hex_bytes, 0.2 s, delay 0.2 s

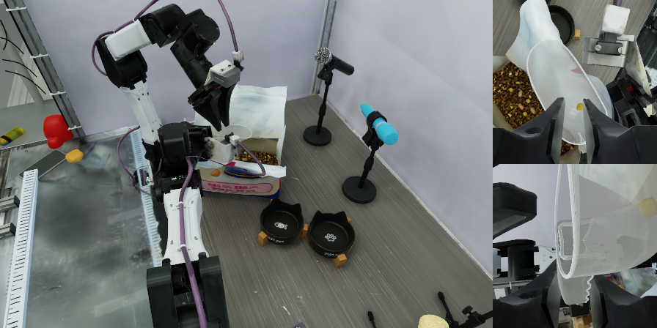R -151 527 632, 14 19 97, 11 97 -20, 28. L -56 480 601, 54 69 -49, -66 -1 -75, 17. Camera 843, 0 72 70, 100 0 0

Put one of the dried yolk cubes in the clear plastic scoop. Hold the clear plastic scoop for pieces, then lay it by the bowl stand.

7FF805802800800800FFF7517057668148137F7CEA
